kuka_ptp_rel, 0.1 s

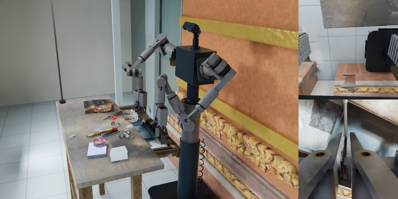R joints -30 102 49 -75 44 108 47, 349 2 55, 0 -1 -100, 43 -90 1, 3. L joints 43 91 -98 -108 -22 149 -27, 382 434 113, 2 1 -100, -3 -100 -1, 81. Camera 894 1675 836, -32 -88 -34, -94 34 0

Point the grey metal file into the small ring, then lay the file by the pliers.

R: PTP_REL {A1 0.40, A2 -0.26, A3 -0.62, A4 0.23, A5 0.62, A6 -0.42, A7 0.26}
R: GRIP(0.0)
